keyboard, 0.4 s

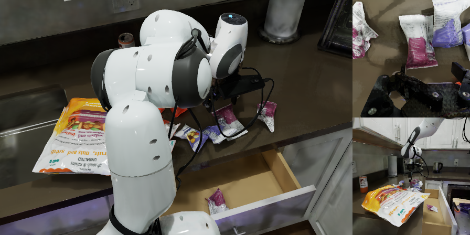R 143 986 883, -2 100 -2, -92 -2 -39, 87. Camera 1047, 0 76 65, 100 0 0

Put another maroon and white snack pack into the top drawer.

> f14 x1
